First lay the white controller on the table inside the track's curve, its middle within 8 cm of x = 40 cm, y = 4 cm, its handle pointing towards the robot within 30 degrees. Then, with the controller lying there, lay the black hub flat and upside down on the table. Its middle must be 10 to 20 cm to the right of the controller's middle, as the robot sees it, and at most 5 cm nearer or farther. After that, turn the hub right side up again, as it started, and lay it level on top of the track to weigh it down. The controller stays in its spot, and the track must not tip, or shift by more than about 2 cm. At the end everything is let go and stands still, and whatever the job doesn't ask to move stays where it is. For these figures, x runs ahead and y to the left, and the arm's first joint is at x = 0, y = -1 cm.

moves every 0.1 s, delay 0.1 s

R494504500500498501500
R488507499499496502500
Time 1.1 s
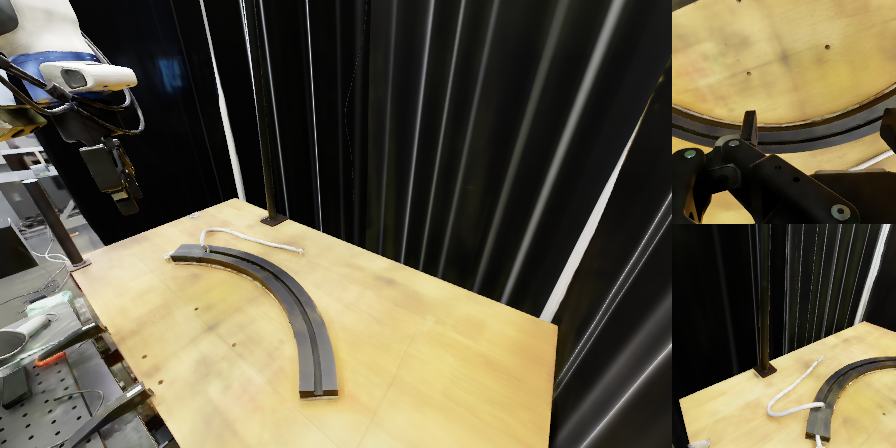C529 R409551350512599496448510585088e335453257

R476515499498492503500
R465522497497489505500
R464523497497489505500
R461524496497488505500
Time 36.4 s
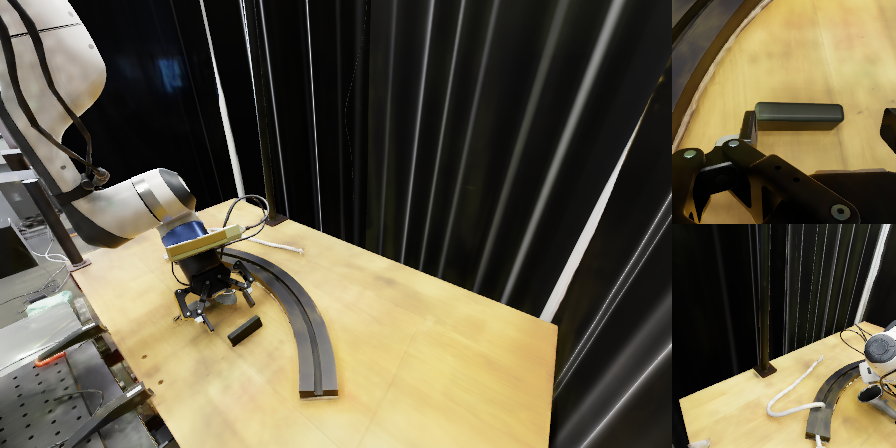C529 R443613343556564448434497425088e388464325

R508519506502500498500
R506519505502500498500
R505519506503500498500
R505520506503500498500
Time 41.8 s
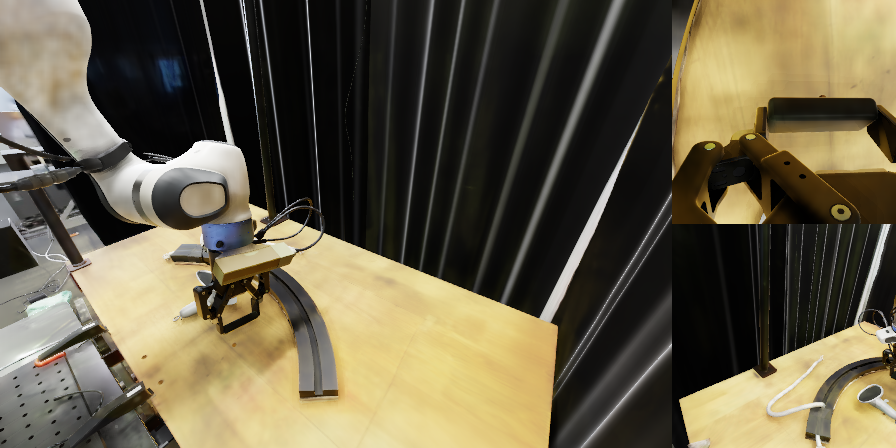C529 R444612342494598480434481427073e398457301

R502502508524500515490
R503503508524501515490
R503505507524502514490
R504506508524502515490
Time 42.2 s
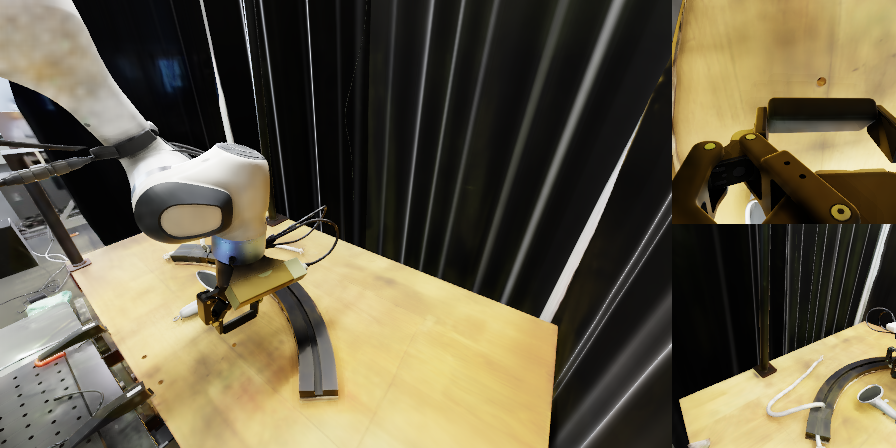C529 R443611342476597502437486424073e402457293

R503507508524502516490
R503508510524503516490
R506509513525504517490
R507511514524505516490
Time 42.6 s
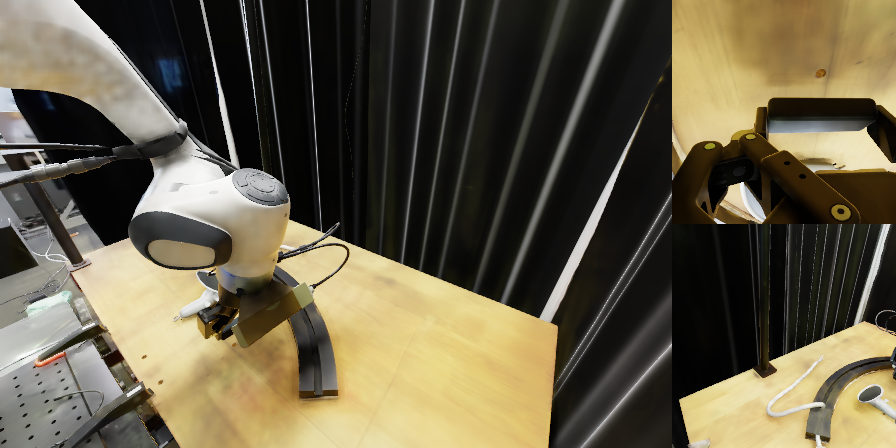C529 R442612341462590522437493422073e408461284

R508513515523505515490
R508516515517504511490
R508516515512503507490
R507514515508503505490
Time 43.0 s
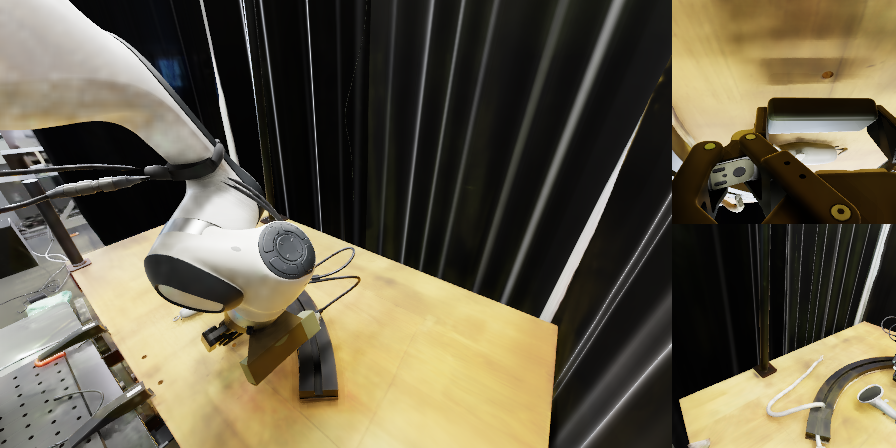C529 R442616341453580538436498423073e416467276

R507512514506502503490
R507511512504502502490
R508509509503502502490
R508510508502502501490
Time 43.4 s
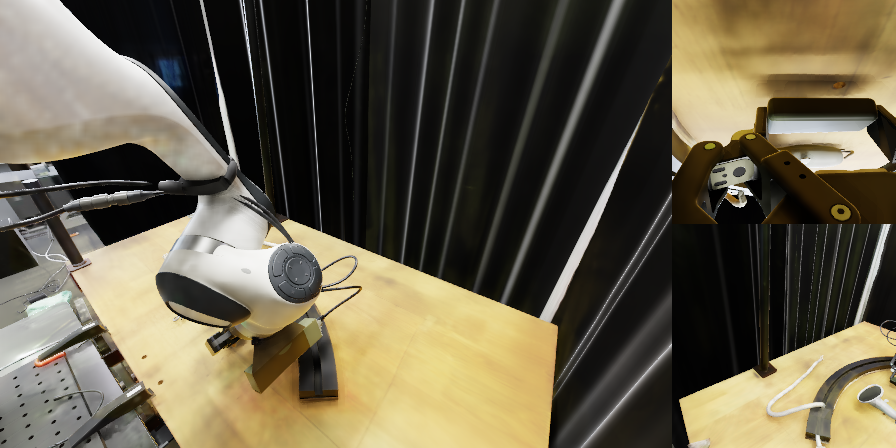C529 R441618343451578540436499423073e420470275

R508510507502502501490
R508510506
R508510505
R508509505
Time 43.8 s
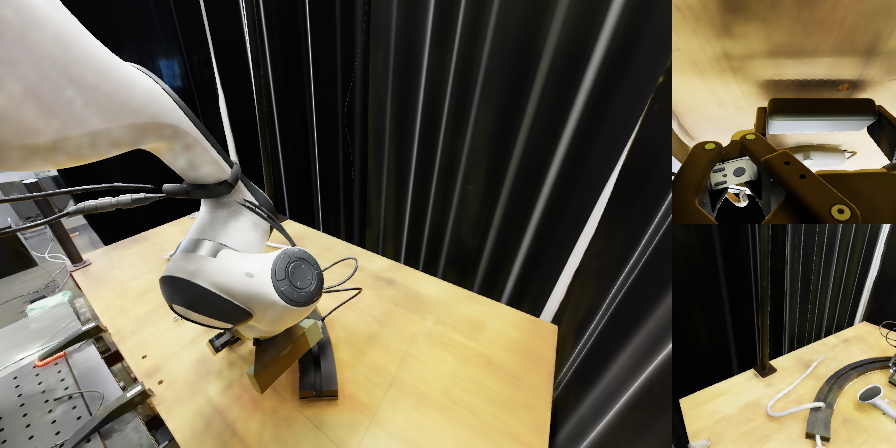C529 R441619344451577541436499423073e421471274

R508509504
R508508504
R508508503
R507508503
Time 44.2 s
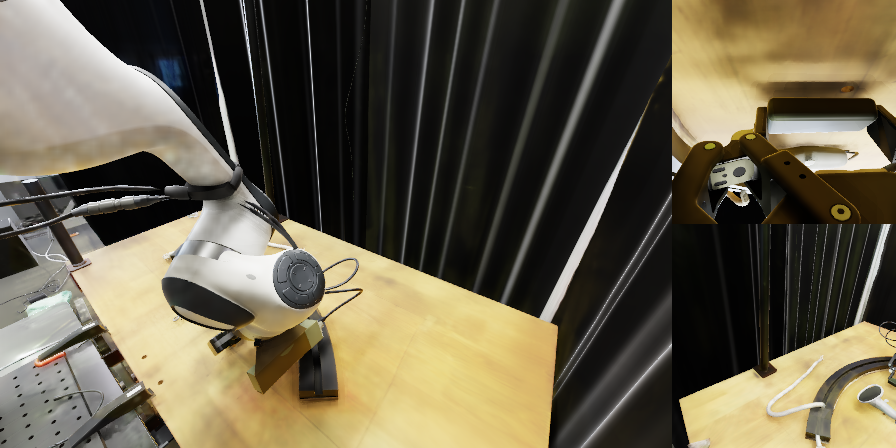C529 R442619344451577541435500424073e422472274

R505507502
R503505502
R501502502
hold
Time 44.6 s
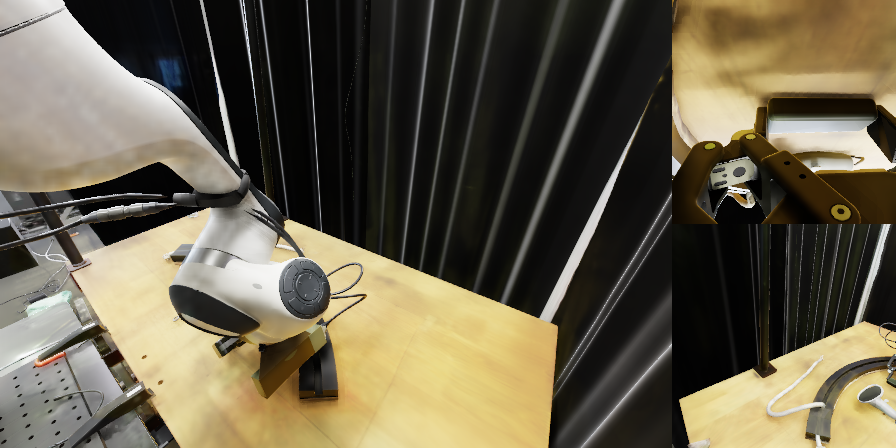C529 R443621345451576543434500425073e423474274

hold
hold
R500499498
R500499497
